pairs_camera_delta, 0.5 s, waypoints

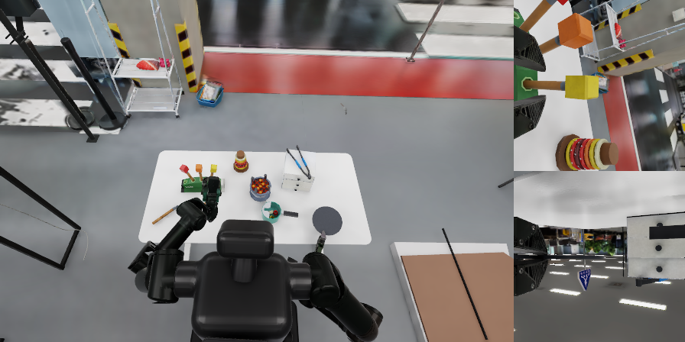R 327 306 1320, 38 -82 42, 1 -45 -89, 5. L -236 42 1397, -13 -51 85, 97 10 21, 31. Camera 1339, 2 -55 -83

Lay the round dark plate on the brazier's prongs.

R: position x=-141 y=-142 z=+10 rotation rx=+7.6 ry=-7.9 rz=-13.6 grip=-5 | L: position x=+0 y=+0 z=+0 rotation rx=+0.0 ry=+0.1 rz=+0.0 grip=+1
